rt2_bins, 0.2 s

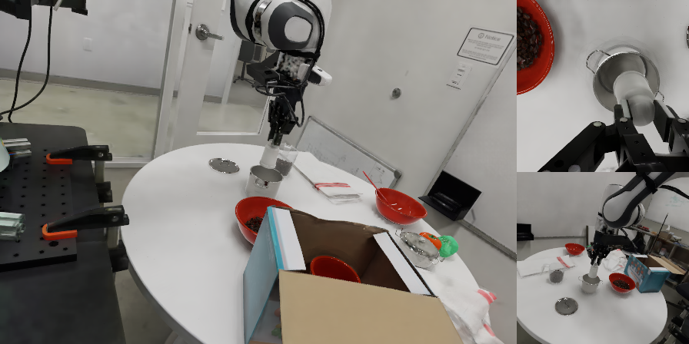R 608 95 166, 1 0 -100, 18 98 0, 27. Camera 126 -512 429, 55 72 -43, 84 -48 26

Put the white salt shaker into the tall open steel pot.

0 129 126 126 128 128 128 255
